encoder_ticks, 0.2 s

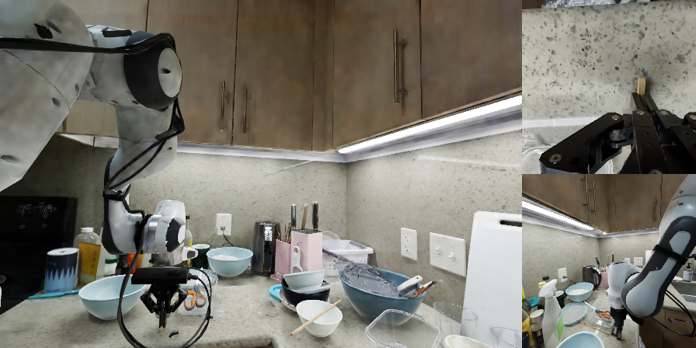R joints 3 22 16 -131 -12 153 0, 498 187 13, 0 1 -100, -50 87 1, 5. Camera -26 -315 405, 92 38 6, 38 -93 4
2080,2301,2235,560,1908,3793,2045,5

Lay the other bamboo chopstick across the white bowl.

2078,2289,2240,561,1912,3776,2033,0
